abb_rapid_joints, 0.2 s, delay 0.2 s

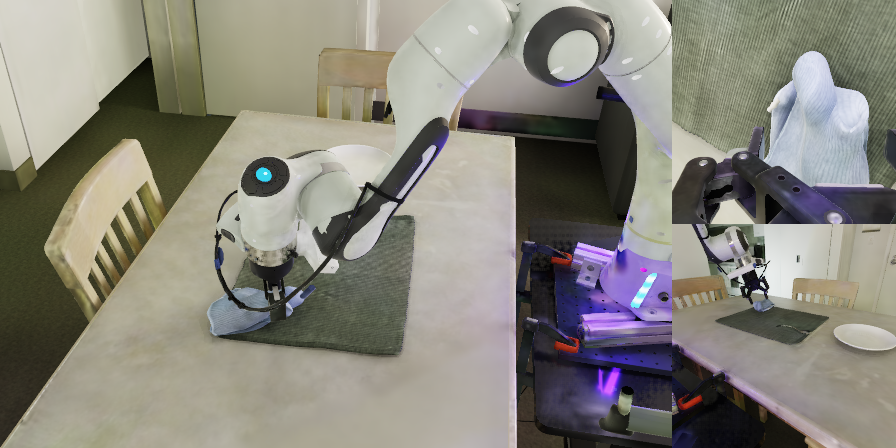R joints 20 44 1 -94 -28 133 17, 653 180 48, 10 -33 -94, -37 86 -34, 88. Camera 349 1113 892, 16 -80 -57, -98 -21 1
MoveAbsJ [20.1,43.7,0.9,-94.0,-28.3,133.0,16.6], vmax, fine, tool0;
g_MoveTo 88.2;

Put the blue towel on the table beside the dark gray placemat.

MoveAbsJ [20.3,46.1,0.0,-93.5,-28.8,136.2,18.8], vmax, fine, tool0;
